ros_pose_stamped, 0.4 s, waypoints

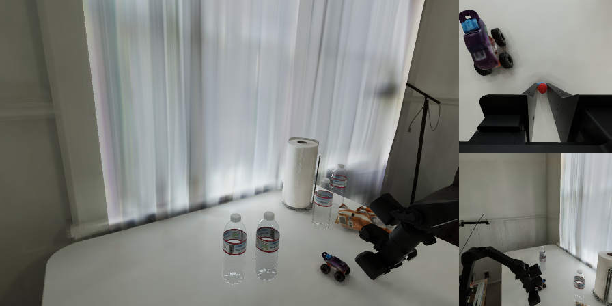R 415 -92 23, 35 -5 -93, -11 -99 1, 12. Camera 158 591 534, 79 -54 -28, -56 -83 3
pose: {position: {x: 0.4148, y: -0.0916, z: 0.0231}, orientation: {x: 0.982, y: -0.053, z: 0.180, w: 0.015}}
gripper: {position: 0.0117}

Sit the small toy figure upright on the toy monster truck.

pose: {position: {x: 0.4166, y: -0.0922, z: 0.0771}, orientation: {x: 0.982, y: -0.053, z: 0.181, w: 0.015}}
gripper: {position: 0.0078}
